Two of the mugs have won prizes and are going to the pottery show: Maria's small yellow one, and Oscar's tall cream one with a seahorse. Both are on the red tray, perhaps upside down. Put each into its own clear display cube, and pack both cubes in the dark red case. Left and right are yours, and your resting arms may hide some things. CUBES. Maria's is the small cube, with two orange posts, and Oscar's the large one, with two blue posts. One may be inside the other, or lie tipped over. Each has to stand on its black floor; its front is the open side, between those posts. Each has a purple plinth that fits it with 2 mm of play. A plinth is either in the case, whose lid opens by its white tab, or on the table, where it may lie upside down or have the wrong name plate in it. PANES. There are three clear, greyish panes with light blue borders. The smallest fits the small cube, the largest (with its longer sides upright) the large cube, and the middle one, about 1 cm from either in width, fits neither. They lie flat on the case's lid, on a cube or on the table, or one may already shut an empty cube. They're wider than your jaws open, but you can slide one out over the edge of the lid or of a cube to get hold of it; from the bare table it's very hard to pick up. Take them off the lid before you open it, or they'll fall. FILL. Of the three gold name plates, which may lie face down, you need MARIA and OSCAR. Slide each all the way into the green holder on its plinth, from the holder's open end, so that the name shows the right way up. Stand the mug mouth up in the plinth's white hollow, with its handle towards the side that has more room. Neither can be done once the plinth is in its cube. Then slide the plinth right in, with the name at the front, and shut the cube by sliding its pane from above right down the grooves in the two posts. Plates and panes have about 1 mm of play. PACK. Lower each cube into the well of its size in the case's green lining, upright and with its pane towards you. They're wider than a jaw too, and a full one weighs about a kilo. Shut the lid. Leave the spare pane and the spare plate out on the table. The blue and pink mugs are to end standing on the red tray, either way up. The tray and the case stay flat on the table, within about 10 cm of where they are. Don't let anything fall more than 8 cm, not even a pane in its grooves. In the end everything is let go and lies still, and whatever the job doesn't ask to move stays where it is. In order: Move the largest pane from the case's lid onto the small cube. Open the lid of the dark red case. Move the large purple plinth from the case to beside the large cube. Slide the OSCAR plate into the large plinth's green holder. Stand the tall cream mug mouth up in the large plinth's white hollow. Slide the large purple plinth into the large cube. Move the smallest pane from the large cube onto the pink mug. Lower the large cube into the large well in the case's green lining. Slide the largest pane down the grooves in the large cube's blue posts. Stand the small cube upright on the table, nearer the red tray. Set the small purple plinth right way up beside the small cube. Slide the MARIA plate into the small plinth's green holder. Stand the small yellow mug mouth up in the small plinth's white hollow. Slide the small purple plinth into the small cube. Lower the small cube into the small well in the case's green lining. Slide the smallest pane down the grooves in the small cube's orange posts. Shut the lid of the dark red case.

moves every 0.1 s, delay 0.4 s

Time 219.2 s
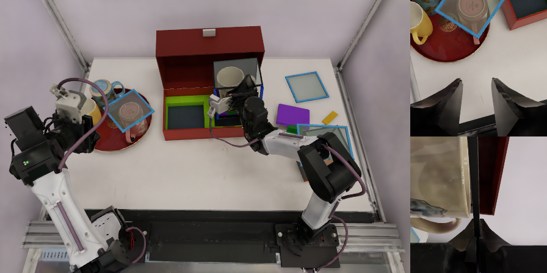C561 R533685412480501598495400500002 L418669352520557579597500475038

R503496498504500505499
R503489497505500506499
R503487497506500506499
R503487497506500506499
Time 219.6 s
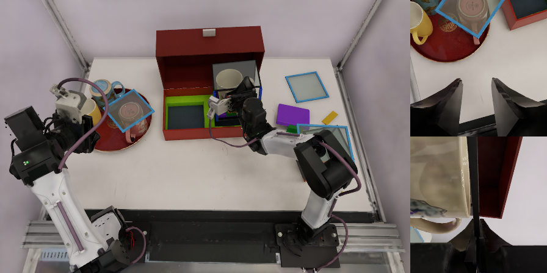C561 R532689413479504598494400502002 L418669352520557579597500475038

R503487497506500505499
R503485497506500505499
R502482498507500505499
R501478499508500505499
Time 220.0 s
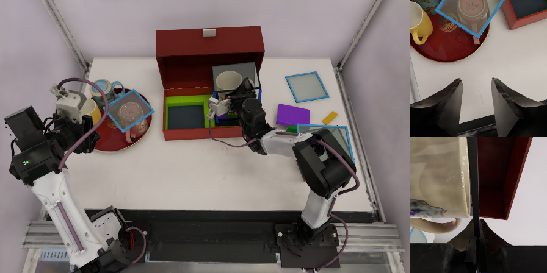C561 R532691413479505598494400504002 L418669352520557579597500475038

R501477499509500505499
R501477499509500505499
R500480499510500507499
R499483499512499509499
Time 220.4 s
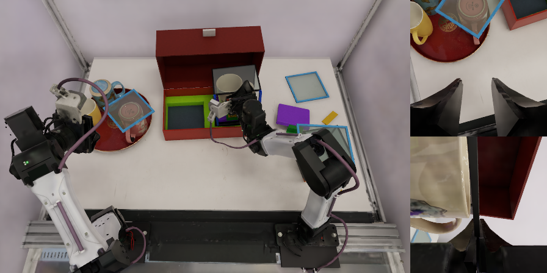C561 R533693412479507597495400506002 L418669352520557579597500475038

R498482499512499509499
R498484501512499509499
R497486504510499508499
R497489505509500508499
R499490505508500507499
R501491506508500507499
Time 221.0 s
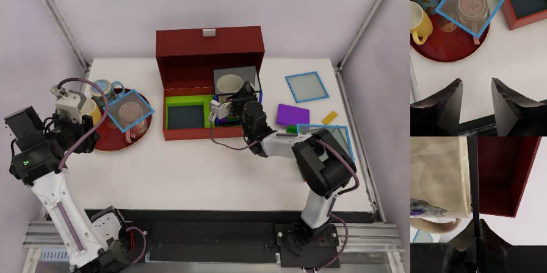C561 R533694412479506598496400505002 L418669352520557579597500475038

R501488505508500507499
R500486505509500507499
R498485504509500507499
R497485503509499506499
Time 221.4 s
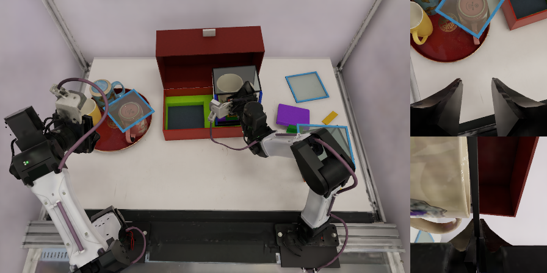C561 R533694412479505598499400505002 L418669352520557579597500475038

R497485503509499506499
R497485503509499506499
R498484503509500506499
R498482502509500506499
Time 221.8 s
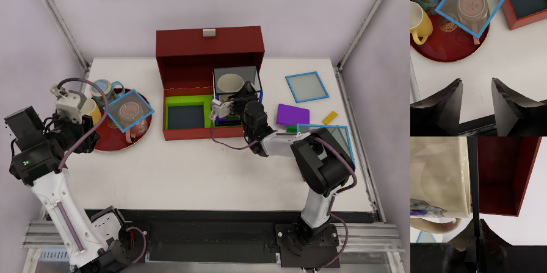C561 R534695413479505598500400505002 L418669352520557579597500475038

R499477501510500506499
R499471500511500506499
R499470500512500506499
R499470500512500506499
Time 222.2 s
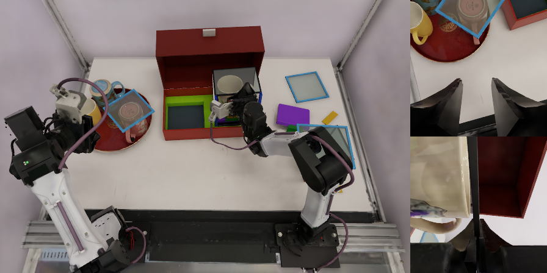C561 R533698413478507597499400507002 L418669352520557579597500475038

R501479496513500507499
R502486493514500507499
R503491492514500507499
R504496490512500506498
R503497491510500504498
R502498491508500503498
R502500492507500502498
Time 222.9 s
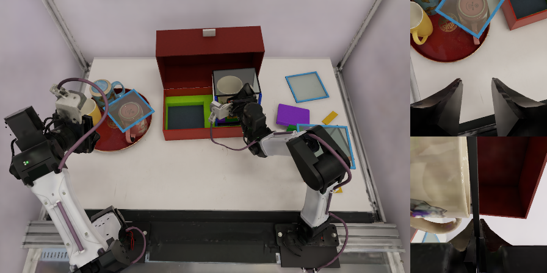C561 R534699413478505597500400505002 L418669352520557579597500475038

R501502492506500501498
R501504492505500501498
R501506491505500500498
R501508492504500500498
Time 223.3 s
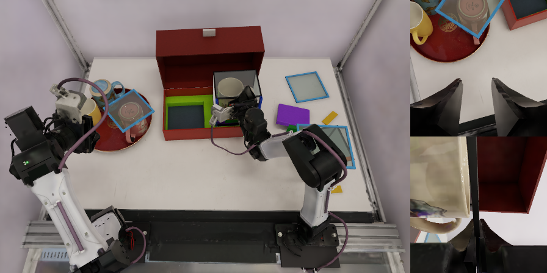C561 R534700412478501598502400502002 L418669352520557579597500475038

R501507492504500499498
R501506493503500499498
R501506494
R501506494
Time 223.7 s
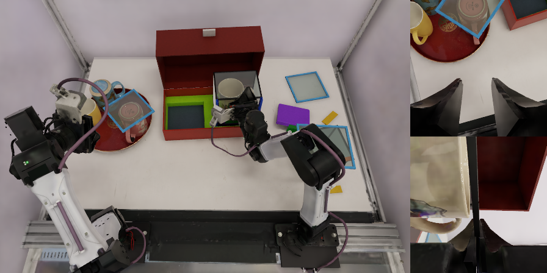C561 R535701411478499598503400500002 L418669352520557579597500475038

R501506494
R500506494
R501505495
R501504496
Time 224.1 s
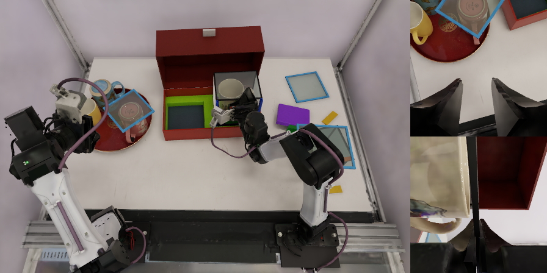C561 R535701411478498598504400499002 L418669352520557579597500475038

R502503497
R501502498
R501502499
R501502500
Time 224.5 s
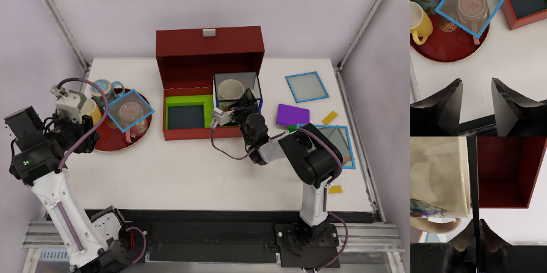C561 R535702410478496598503400497002 L418669352520557579597500475038

hold
hold
R501501500500500500521
R501501500499500500521
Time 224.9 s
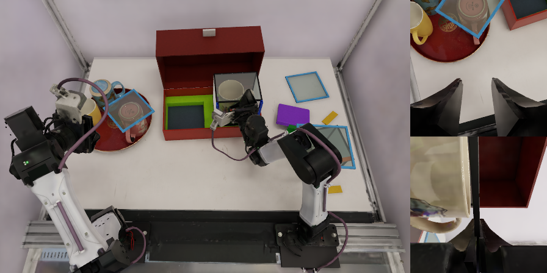C561 R535702410478496597503400496002 L418669352520557579597500475038

R501502500499500500518
R499511500496500498500
R499511500495500498500
R499511500495500498500
R501511501495500498500
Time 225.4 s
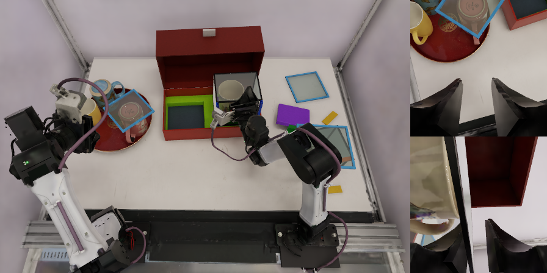C561 R535700409478492597505400492022 L418669352520557579597500475038

R501511501495500498500
R500511500496500498500
R499510500496500498500
R499510500496500498500
R500510500496500498500
R500510500496500498500
R500507500497500499500
R500505500
R500502500
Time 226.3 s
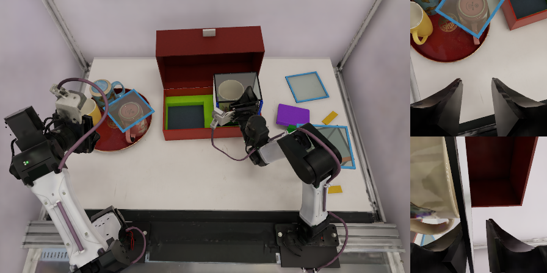C561 R535700409478492597504400493023 L418669352520557579597500475038

hold
hold
hold
hold
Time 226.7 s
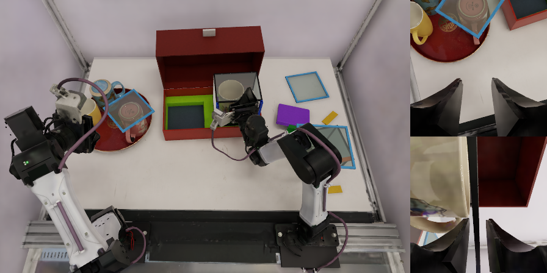C561 R535702410478495598503400496023 L418669352520557579597500475038

R502494491501501501500 L506501501502496497500
R504488483502501502500 L512502502504493495500
R507490471 L523507502504491491500
R508492463 L530510501503489488500
R510502457498501503500 L533512502502488485500
R513509455494502505500 L533513504501486484500
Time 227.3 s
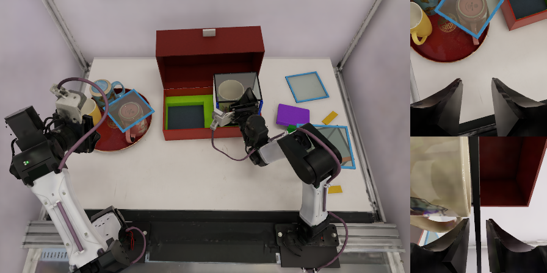C561 R536702408479496598503400497023 L420669352521556580597498475038

R520508458488504511500 L530513506500485484500
R528507462481507515500 L528512508500484484500
R535499468479510520500 L526509509501482484500
R538497471477511523500 L527507509502482484500
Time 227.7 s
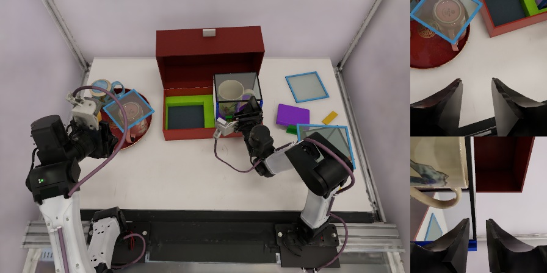C561 R538701397479497598504400498023 L433671350526552581596491475038

R535505469474509524500 L530508510503481483500
R532514467470507523500 L533508512503481482500
R531513465469507525500 L539508511503480479500
R530508462469507527500 L545506511503480477500
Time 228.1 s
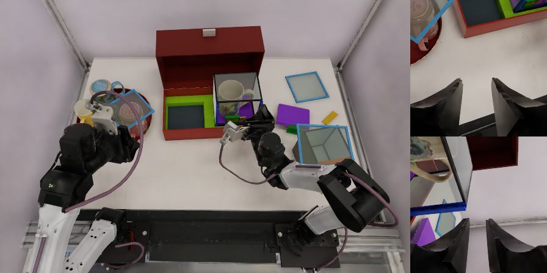C561 R545694385483502599522403506023 L446676348533550580594477476038

R529504457467506530500 L556507509503481474500
R528503452466506533500 L562509508502481472500
R526499450465505536500 L566511506502481471500
R524496448465504539500 L567510505502482470500
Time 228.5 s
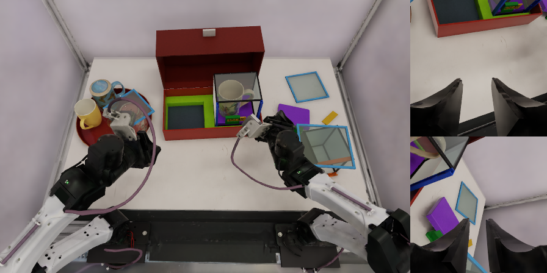C561 R556688375489516598549415519023 L461681346536547581591464480038

R518497453467503537500 L566508505502482469500
R511497458469501536500 L565507504502483468500
R503499464473497532500 L566501503502484467500
R502498469476495529500 L568496503502485466500
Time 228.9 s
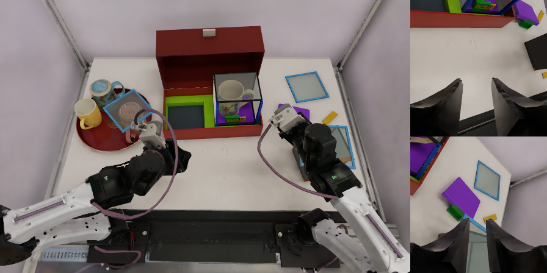C561 R569679363491532594576441527023 L483688344540542582584448486038

R501495474480495526500 L568499502502485467500
R499491478485495524500 L568498501502486468500
R500493487490495517500 L569493501502486467500
R504496494493495511500 L568492501502486466500
